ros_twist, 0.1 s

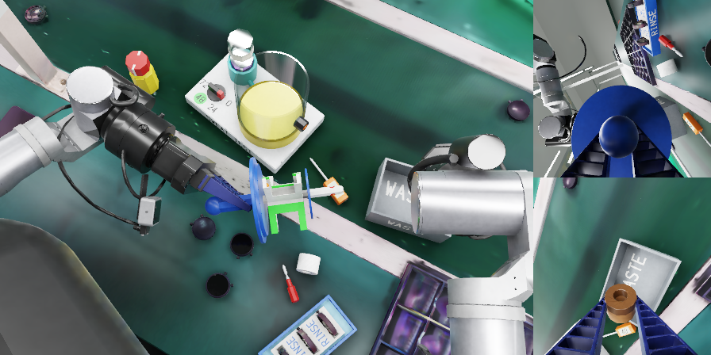R 539 -62 118, 41 12 -90, -57 -74 -36, 35. L 293 101 143, 23 -96 -13, 29 20 -94, 22. Camera 188 -68 869, 21 24 -95, 75 -66 0

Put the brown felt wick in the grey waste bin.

right_twist: {linear: {x: 0.068, y: -0.032, z: -0.040}, angular: {x: -0.26, y: -0.11, z: -0.15}}
right_gripper: {position: 0.025}
left_twist: {linear: {x: 0.000, y: 0.000, z: 0.000}, angular: {x: 0.00, y: 0.00, z: 0.00}}
left_gripper: {position: 0.000}
